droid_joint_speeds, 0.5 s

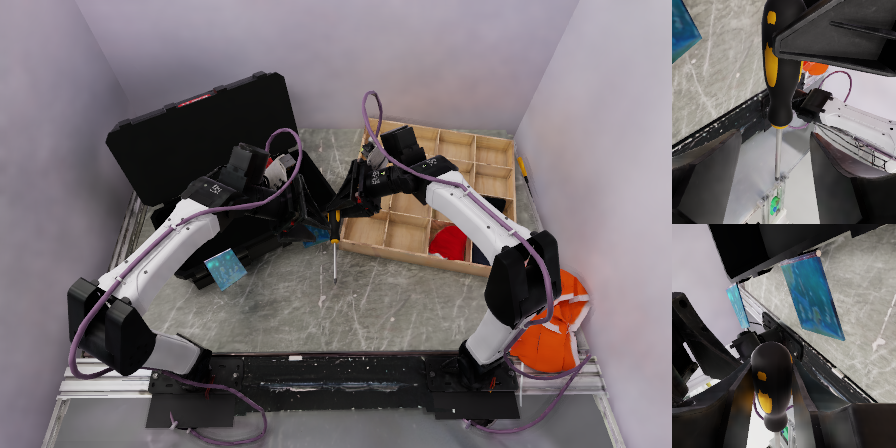R joints 27 97 83 -35 -41 48, 305 -3 223, 14 81 -57, -1 -58 -82, 27. L joints -28 81 73 -41 38 -49, 241 37 244, 17 -79 -59, 4 -60 80, 53. Camera -178 11 956, 52 -2 -86, -1 -100 1

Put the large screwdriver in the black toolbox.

[0.00, 0.00, 0.00, 0.00, 0.00, 0.00, 1.00, -0.09, 0.07, -0.06, 0.20, -0.06, -0.08, 0.39]
